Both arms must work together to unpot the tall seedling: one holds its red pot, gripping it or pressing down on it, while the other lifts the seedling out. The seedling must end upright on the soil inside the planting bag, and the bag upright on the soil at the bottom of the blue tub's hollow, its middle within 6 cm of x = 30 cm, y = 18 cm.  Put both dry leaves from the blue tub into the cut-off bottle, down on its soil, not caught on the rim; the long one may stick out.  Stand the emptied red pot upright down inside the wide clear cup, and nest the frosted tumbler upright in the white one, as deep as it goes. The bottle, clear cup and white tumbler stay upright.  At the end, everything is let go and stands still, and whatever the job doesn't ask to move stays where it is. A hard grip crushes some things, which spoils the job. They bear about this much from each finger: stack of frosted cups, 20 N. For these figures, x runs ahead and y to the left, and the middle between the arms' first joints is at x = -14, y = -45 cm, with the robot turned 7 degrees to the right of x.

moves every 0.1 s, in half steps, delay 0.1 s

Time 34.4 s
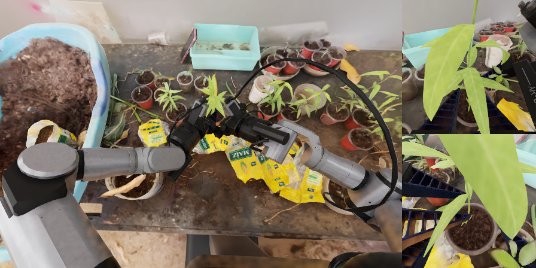C571 R511662330436550559568499574103e608613250 L510649333554530579583501444031e429580257

R498502504500500500460 L504500506500500500469
R500500500500498500460 L500498502500500500483
R500500500500498500460 L500500500500500500495
R500500500502500500460 L500500500500500500495
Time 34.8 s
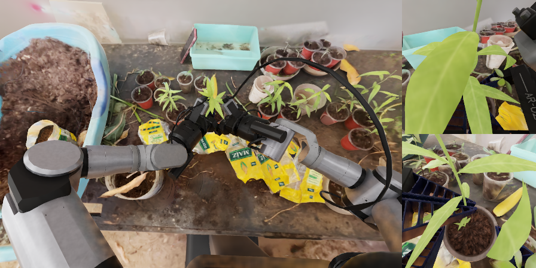C571 R510663331436550559567499574083e606613251 L511649334553530579583501444006e430580258

R500500500502500500460 L500500500500500500495
hold
hold
hold
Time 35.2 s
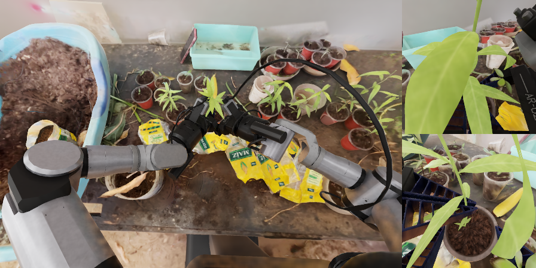C571 R510662331436549559567499574083e606613251 L511649334553530579583501444006e430580258

L500484500
L500468500
L500454502
L500452502
